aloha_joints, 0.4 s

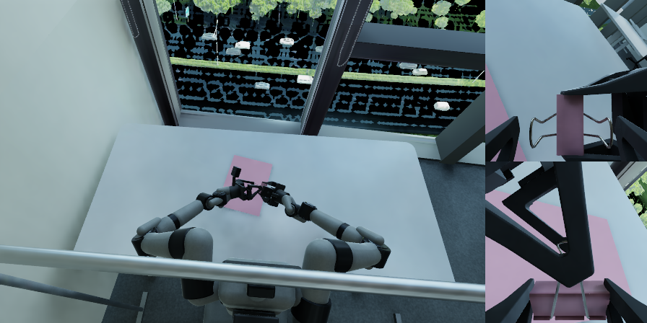R joints -32 53 -64 -108 9 -1 -4, 452 -24 115, 53 73 -44, 82 -30 49, 50. L joints -21 50 -49 -108 76 9 -19, 454 8 129, 45 -86 -23, -58 -48 66, 70. Camera -108 45 1259, 52 2 -85, 8 -100 2
[-0.364, 0.875, -0.854, -1.877, 1.326, 0.159, -0.330, 0.78, -0.567, 0.923, -1.115, -1.880, 0.164, -0.017, -0.073, 0.56]

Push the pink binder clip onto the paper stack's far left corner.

[-0.369, 0.862, -0.857, -1.868, 1.318, 0.170, -0.327, 0.50, -0.568, 0.923, -1.114, -1.883, 0.165, -0.014, -0.073, 0.44]
